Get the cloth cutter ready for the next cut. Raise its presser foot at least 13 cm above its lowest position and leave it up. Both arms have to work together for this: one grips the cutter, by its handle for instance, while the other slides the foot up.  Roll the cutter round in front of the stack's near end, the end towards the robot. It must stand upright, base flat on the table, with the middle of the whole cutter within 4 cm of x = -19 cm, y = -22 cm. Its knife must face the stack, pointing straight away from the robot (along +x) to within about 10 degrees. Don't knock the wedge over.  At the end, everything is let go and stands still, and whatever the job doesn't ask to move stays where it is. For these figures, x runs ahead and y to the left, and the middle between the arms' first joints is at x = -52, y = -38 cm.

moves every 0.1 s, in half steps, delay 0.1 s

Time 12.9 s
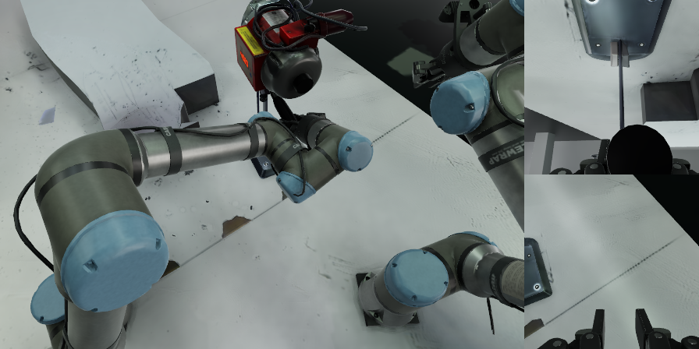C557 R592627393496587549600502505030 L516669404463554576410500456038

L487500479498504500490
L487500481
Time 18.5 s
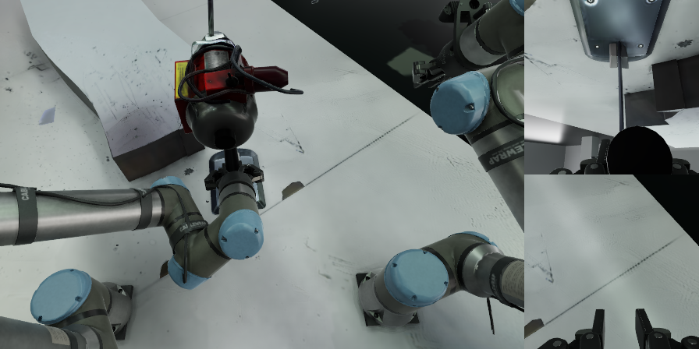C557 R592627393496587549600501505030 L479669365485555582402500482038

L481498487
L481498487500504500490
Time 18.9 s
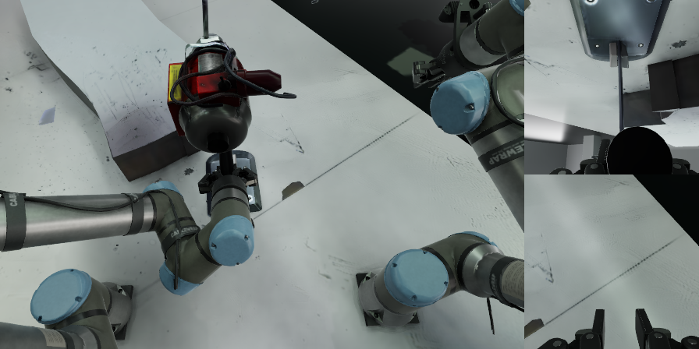C557 R592627393496587549600501505030 L476669362486555583401500483038

L481498489502502500490
L481498489
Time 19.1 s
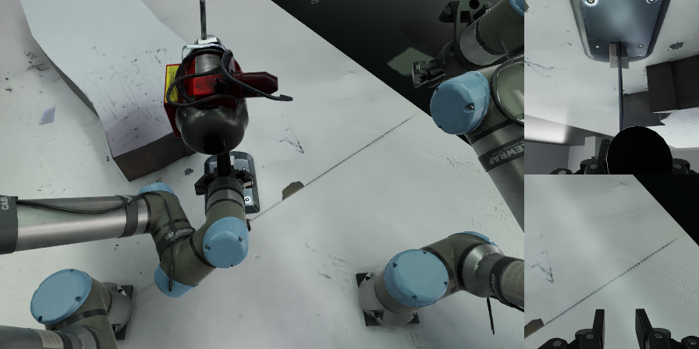C557 R592627393496587549600501505030 L474669361486555583401500484038

L481498489
L481498489500502500490
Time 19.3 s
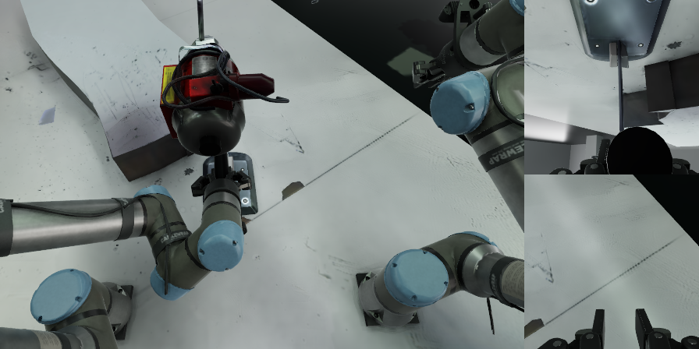C557 R592627393496587549600501505030 L473669361487554583401500485038

L481498489
L479498489
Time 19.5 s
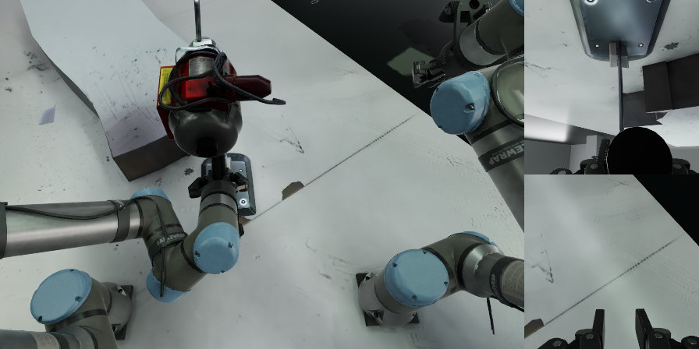C557 R592627393496587549600501505030 L471669359487554583401500485038

L479498489500502500490
L479498489
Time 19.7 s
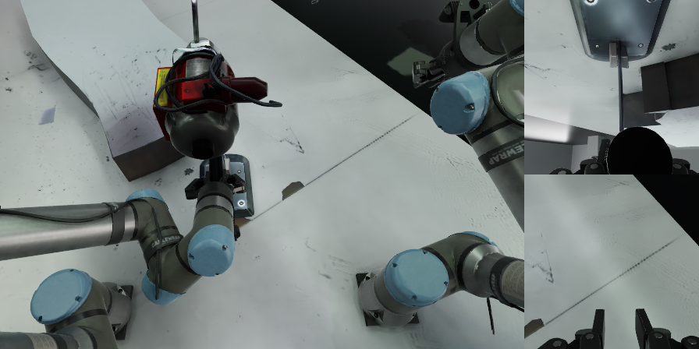C557 R592627393496587549600501505030 L469669358488554583401500486038

L481498489
L481498489500502500490
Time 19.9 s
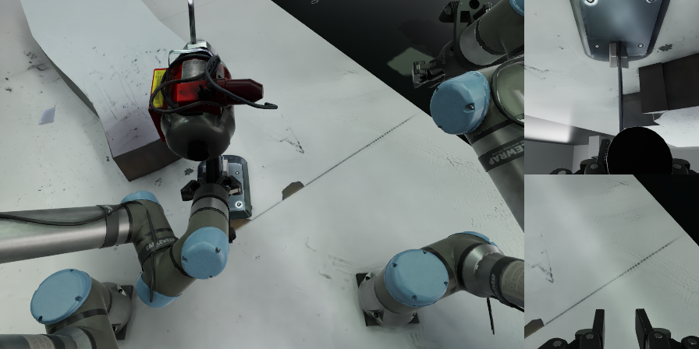C557 R592627393496587549600501505030 L468669358488554583401500486038

L479498489
L479498489500504500490
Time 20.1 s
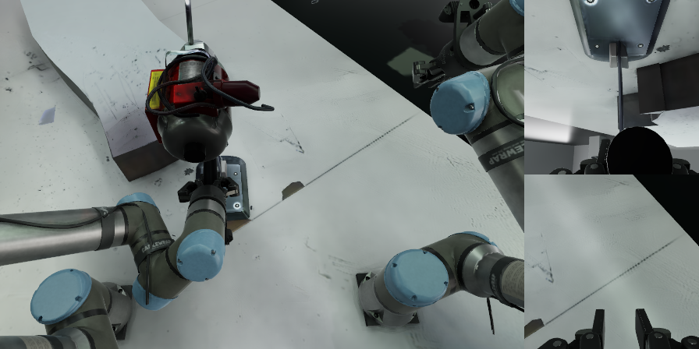C557 R592627393496587549600501505030 L466669356489555583401500487038

L481498491
L479498491
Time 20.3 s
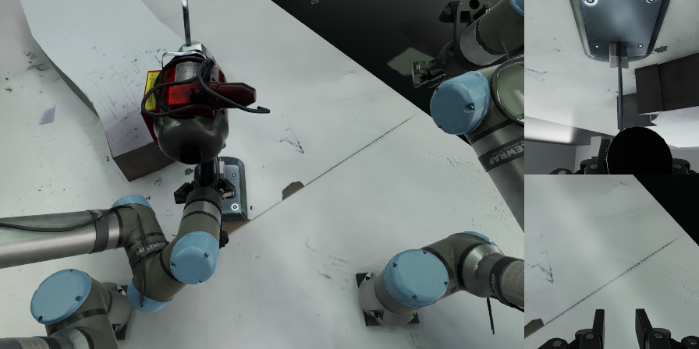C557 R592627393496587549600501505030 L464669355490555583401499488038

L481498491
L479498491500502500490
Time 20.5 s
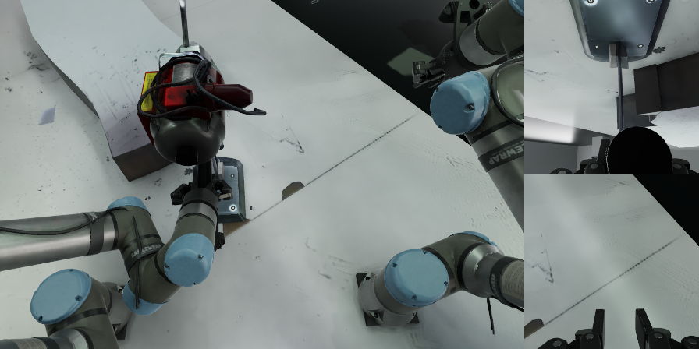C557 R592627393496587549600501505030 L462669355490555583401500489038

L479498491
L479498491
